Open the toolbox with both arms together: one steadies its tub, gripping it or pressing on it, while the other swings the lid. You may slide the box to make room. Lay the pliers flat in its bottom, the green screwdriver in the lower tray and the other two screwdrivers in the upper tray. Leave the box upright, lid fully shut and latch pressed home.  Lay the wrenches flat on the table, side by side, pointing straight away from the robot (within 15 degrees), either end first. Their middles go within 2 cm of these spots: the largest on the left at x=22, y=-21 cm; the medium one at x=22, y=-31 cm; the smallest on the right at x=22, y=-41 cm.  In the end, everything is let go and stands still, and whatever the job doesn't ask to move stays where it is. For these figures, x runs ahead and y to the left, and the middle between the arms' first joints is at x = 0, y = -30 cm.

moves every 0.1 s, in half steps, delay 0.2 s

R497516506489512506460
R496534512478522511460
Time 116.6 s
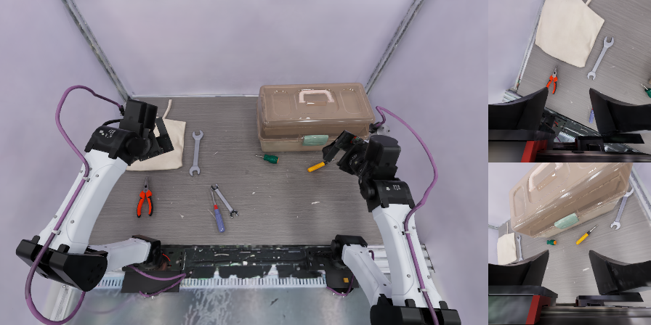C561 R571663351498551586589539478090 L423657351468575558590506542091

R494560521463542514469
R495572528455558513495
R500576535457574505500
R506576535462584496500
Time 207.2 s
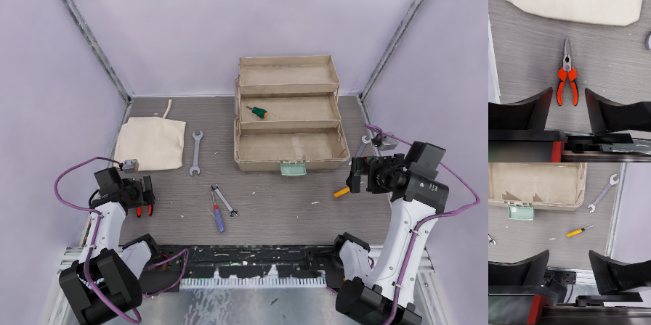C561 R586665329493575566600501509089 L403709332493583555599498515072

L496508538512502504500
L497510532512502504500
L495512528510500504500
L498514524510500504500
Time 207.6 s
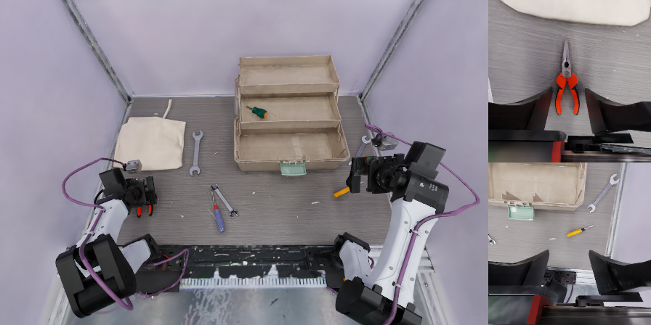C561 R586665329493575566600501509089 L402714335493582557599499514072

L499508520508500503500
L502508511
L506508501500500500460
L507510497498500500460
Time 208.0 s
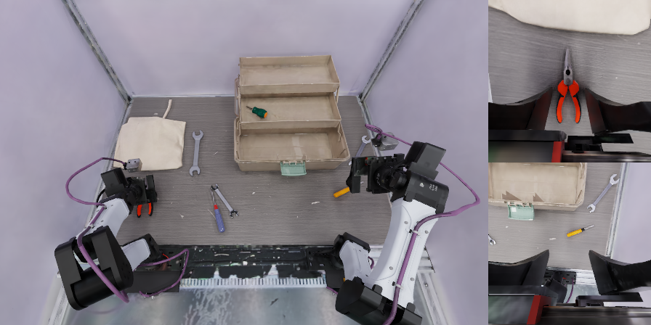C561 R586665329493575566600501509089 L401715338492579560599500514071

L507510495496502499460
L507510495496502499460
L507512495496502499460
L507512493496502499460
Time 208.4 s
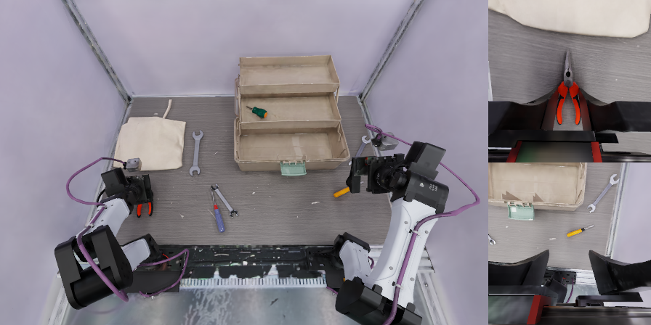C561 R586665329493575566600501509089 L401715339491579561599500514044

L507512493
L507512493
L507512493
L507512493
L507512493
L507512493
L507512493
L507512493
L508462489502504500490
L507412485508508501490
L543388487508520503490
L572372506509532506490
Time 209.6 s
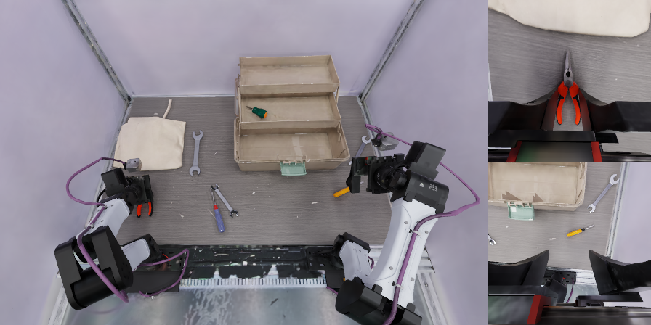C561 R586665329493575566600501509089 L401714338491579561599500514044

L613394527501550504490
L641424529491560503490
L646434534489558504490
L643426542497556508490
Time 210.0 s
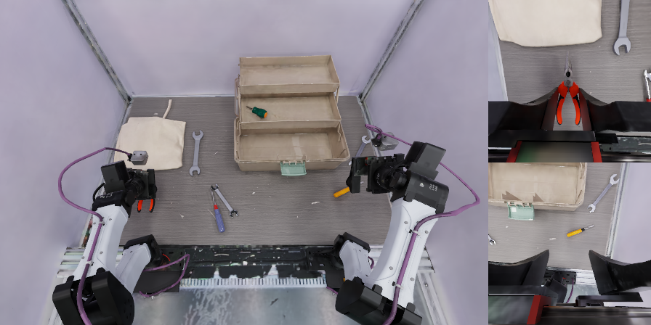C561 R586665329493575566600501509089 L413698339502576565600503494044

L640414551503556509490
L639404557511558508490
L644400560512560504490
L653404555512564502490
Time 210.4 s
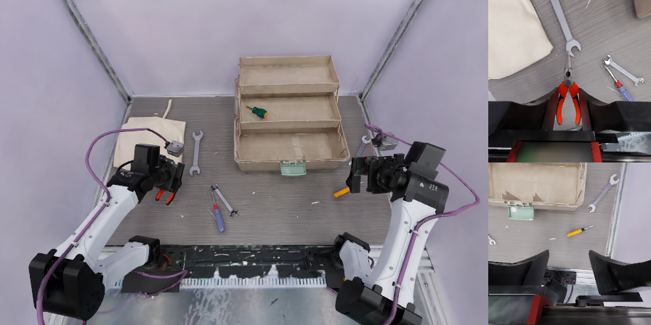C561 R586665329493575566600501509089 L438691343522581555591503459044

L654406552512568502490
L656406550512570502490
L657406546512572500490
L657408542512574500490
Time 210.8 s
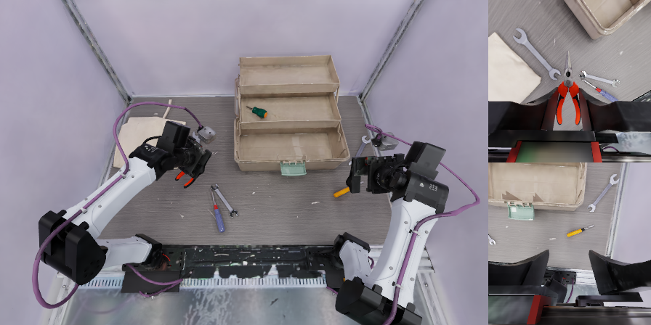C561 R586665329493575566600501509089 L461681352536581547574507433044

L659426542512576500490
L660442540510576500490
L660476540510576500490
L658502538510578500490
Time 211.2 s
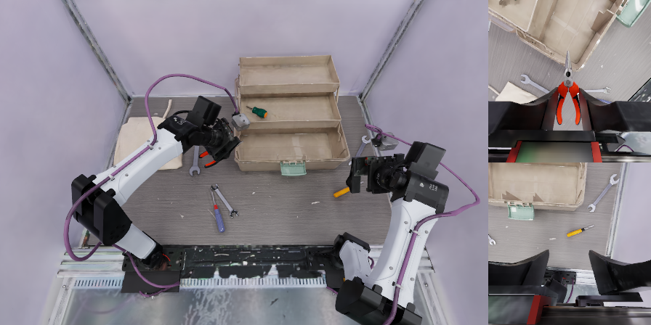C561 R586665329493575566600501509089 L484671362548580536548510413044

L646522534510574500490
L640528533511572498490
L614520525509560493490
L592506517510550491490
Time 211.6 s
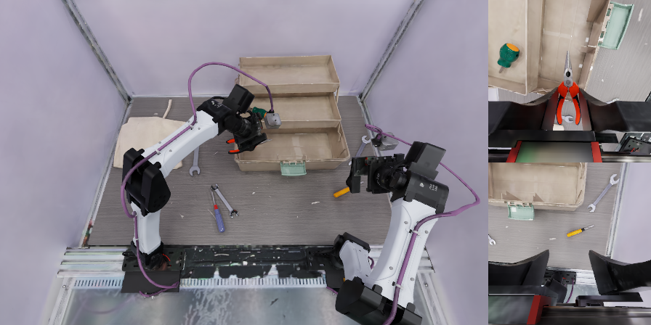C561 R586665329493575566600501509089 L507677371555581520517513402044

L557486499508536491490
L536466490506524491490
L525458482506518491490
L523456483504514490490
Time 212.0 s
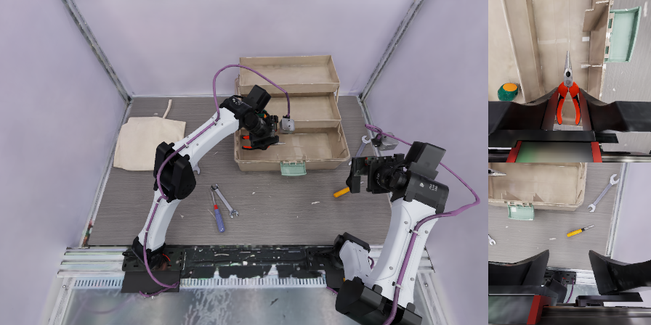C561 R586665329493575566600501509089 L518686376557581511499514401044

L525458486504512488490
L525458486504512488490
L525462486504512490490
L525464486504510490490
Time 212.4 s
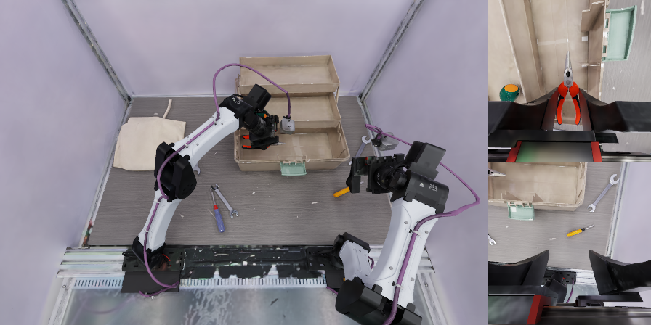C561 R586665329493575566600501509089 L518685376557581510496514401044

L524464488504510490490
L524466488504510490490
L524466488504510490490
L524466488504510490490
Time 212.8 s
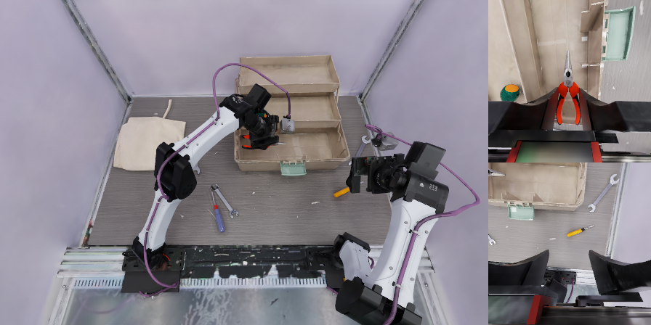C561 R586665329493575566600501509089 L518684376557581510496514401044

L524464488504510490490
L524466488504510490490
L522468487504508490490
L516476488503508492490
L514478490503506492490
L514478490501506492490
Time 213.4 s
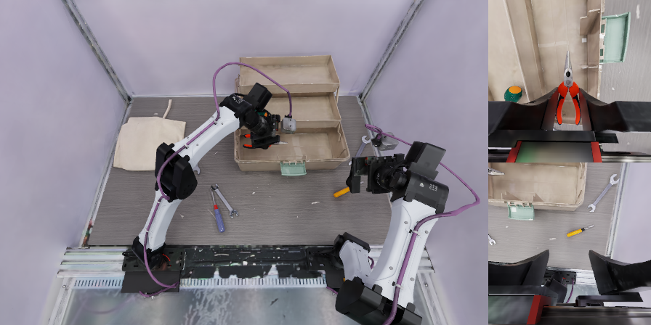C561 R586665329493575566600501509089 L519683376558581509495515401044

L514478490501506492490
L514478490501506492490
L514478490503506494490
L513478492503506494490
L511480492503506494490
L511480494503506494490
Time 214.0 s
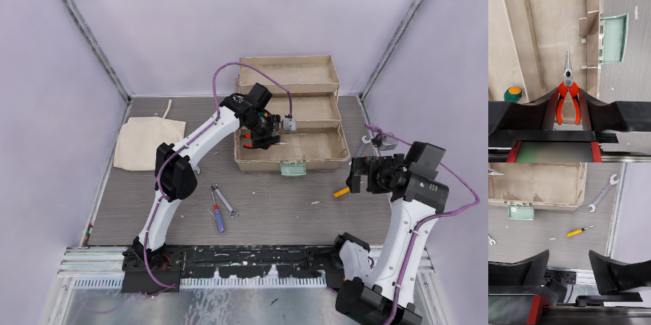C561 R586665329493575566600501509089 L519683375559580509494515401044

L509480493503504494490
L509480493503504494490
L506504503503504492490
L504528513505502493490
L500556522503502492490
L501560529506502491490
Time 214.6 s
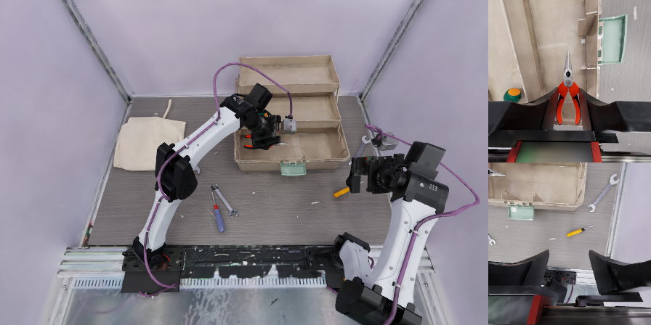C561 R586665329493575566600501509089 L520685375559580508493514401044

L506546537510502487490
L507548542512502488490
L511544534510502487490
L514544529508504489490
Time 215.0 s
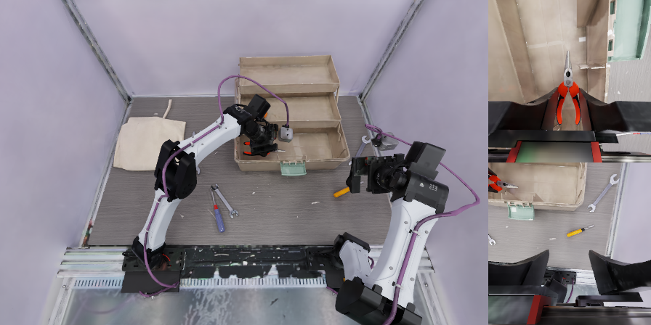C561 R586665329493575566600501509089 L519696376558581506493513401044

L513542522506504491490
L509538520505502493490
L505536517505502495490
L503534517503502494490
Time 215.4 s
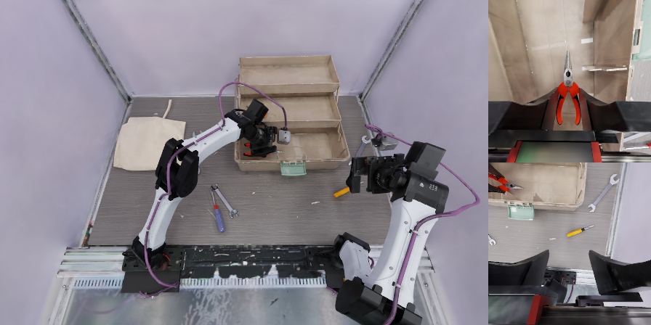C561 R586665329493575566600501509089 L519703379560579508493515401044

L505534519503502494490
L503536519
L500528514
L501516508
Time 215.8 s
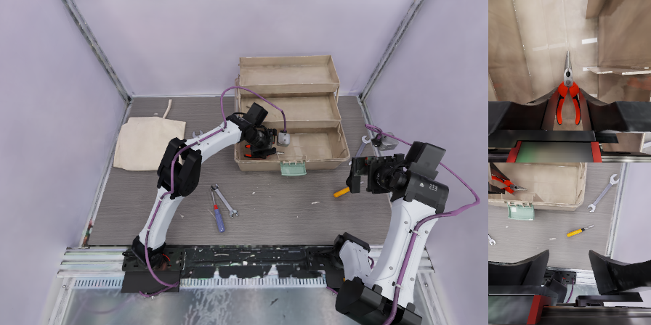C561 R586665329493575566600501509089 L520708380561579508493516402044

L501506506503502496514
L503502507503502494510
L503502507503502496510
L499504504
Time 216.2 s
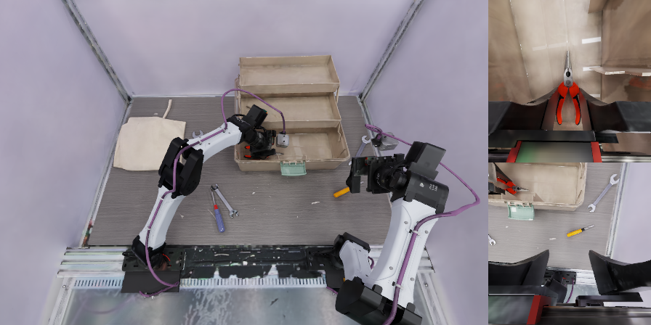C561 R586665329493575566600501509089 L520711381561579508493516402049

L498506502
L496506499
L496506499
L496506499
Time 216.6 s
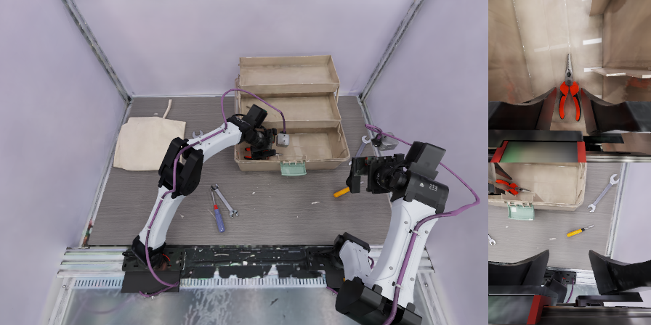C561 R586665329493575566600501509089 L520710381562578509493517402054

L504452490503500496500
L511400482505500495500
L511368471
L507340471505498497500
L505326468507498495500
L498336465504496499500
R485494518499510504489 L485362453497490504500
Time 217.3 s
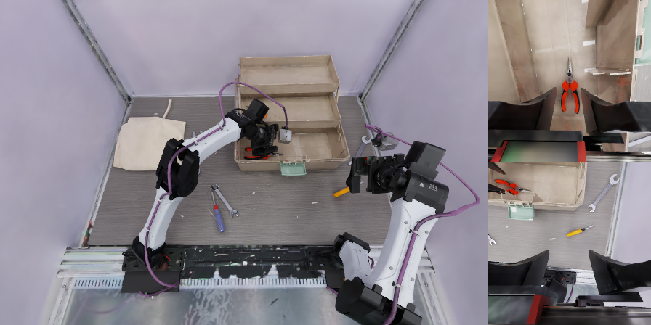C561 R586665329493575566600501509089 L522698380563577510492519402054

R470490538500518510489 L478380446495484505500
R451482565505532519491 L472428424489466506500
R451472589509548522500 L468462410487448504500
R452462608516562527500 L467484403487432496500
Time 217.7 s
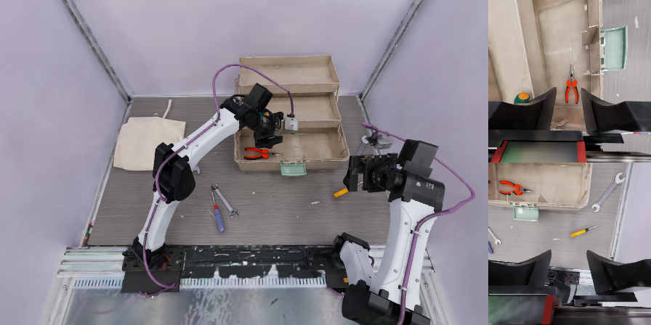C561 R581665331491576565599505509079 L523680376565575512494521402054

R454454620519570532500 L479486418490422486500
R453440628529576535500 L488482447494412475500
R452432632534578540500 L491476468497406467500
R448424633541576545500 L491476482497402457500
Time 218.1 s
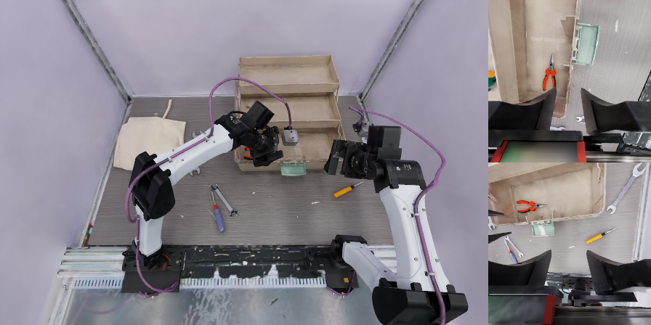C561 R569666342491577563598518491079 L518681357558580519517511402054

R445424635543574550500 L490474488496400451500
R443426637544570554500 L493472495495402442500
R439422636545566558500 L494468501496404437500
R437418638546564564500 L495468505495406430500
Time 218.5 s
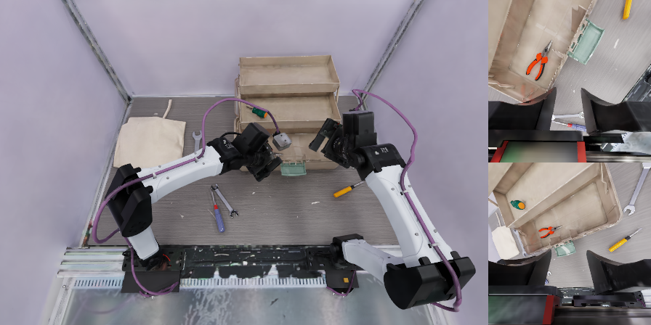C561 R558663357497570571586538466079 L515683348556574537554501416054

R435414637548562569500 L495468507496408426500
R433412637549558575500 L494466511495412422500
R431412635550556577500 L494464511495416418500
R432412633548552581500 L491462515494418414500
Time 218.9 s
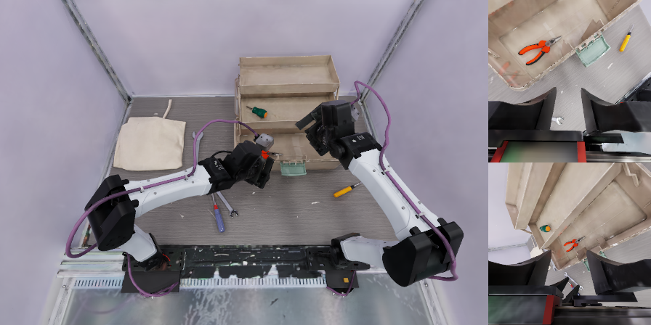C561 R547660373498561579562563453079 L512684344554564555580481444054

R432410633547548583500 L490460514494420412500
R442428632543542574500 L490460514495424408500
R454446630539534561500 L488460514495426406500
R470472623534526542500 L487470516493430406500
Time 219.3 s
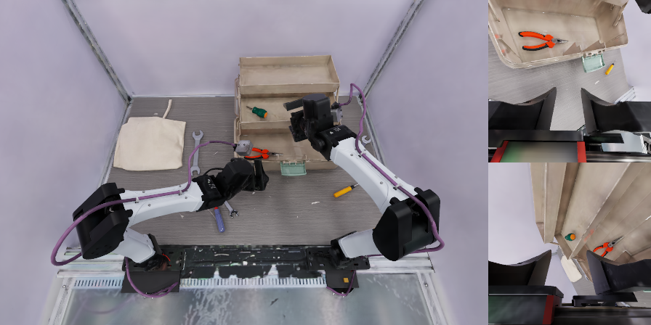C561 R535658389496551586526584452079 L510686342551552569584452474054

R481490616528518527500 L489478518493432408500
R489492604526514516500 L491478521493436406500
R495486594525512510500 L491482521493438404500
R501466569523510508500 L491488521493442408500
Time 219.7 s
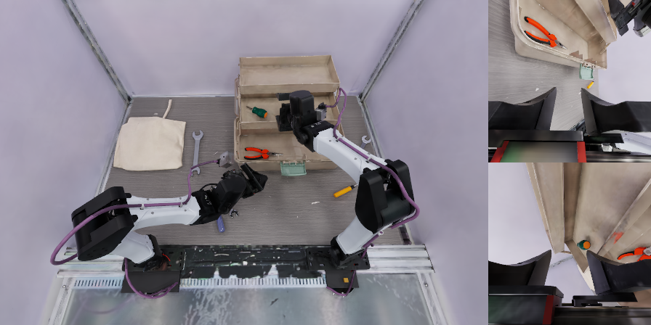C561 R528665405496546589506589455079 L509687341547538580564423500054

R508452548521510508500 L492484523495446408500
R513454531517508505500 L507482534498454423500
R512454524515508505500 L517486543502462438500
R512456524516508503500 L525492547503472458500
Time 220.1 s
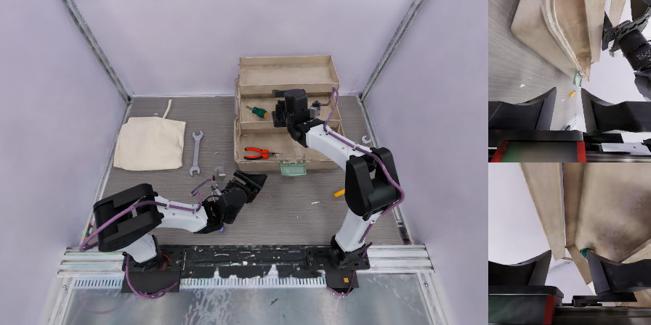C561 R526667411496542590504591458079 L511690342540528587531406516054

R511458522516508503500 L535488548505480470500
R511458522516508503500 L524476538506486477500
R511458522514508502500 L510476526507488483500
R511460522514508502500 L495480519504488488500
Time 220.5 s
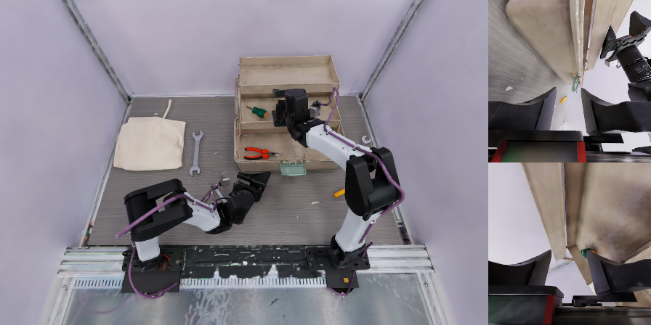C561 R527667412496542591503591458079 L516694346537524590514403519054

R511462522514508502500 L491484517504488490500
R511462522514508502500 L491486517503488492500
R511462522514508502500 L491486517503488492500
R511462522514508502500 L491486517503488492500
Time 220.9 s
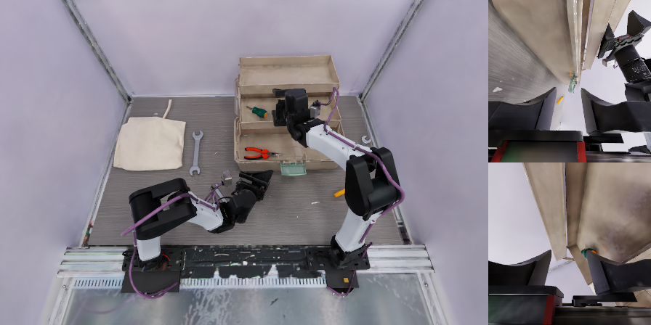C561 R526667412496541591503591459079 L518693347537522590511402519054

R511462522514508502500 L491486517503488492500
R511466520512508502500 L491486517503488494500
R512474516508506501500 L491488517503488494500
R509488508504504501500 L491490515503490494500
